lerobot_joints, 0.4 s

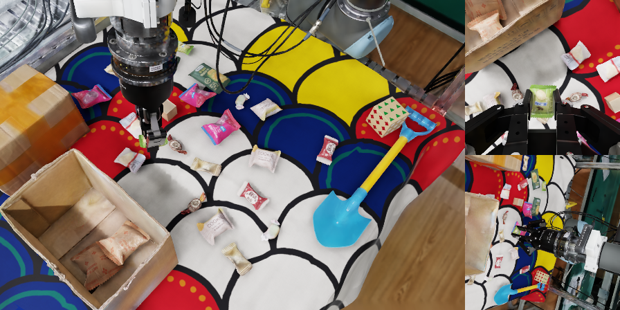R joints -11 -86 93 -105 -88 24, 575 14 165, 15 1 -99, -53 -84 -9, 28. Camera 784 327 744, -41 -28 -87, -62 79 4
{"j1.pos": -11.3, "j2.pos": -86.0, "j3.pos": 92.8, "j4.pos": -104.8, "j5.pos": -87.5, "j6.pos": 23.5, "grip.pos": 31}

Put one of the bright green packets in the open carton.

{"j1.pos": -10.1, "j2.pos": -80.4, "j3.pos": 80.6, "j4.pos": -98.1, "j5.pos": -87.7, "j6.pos": 24.7, "grip.pos": 32}
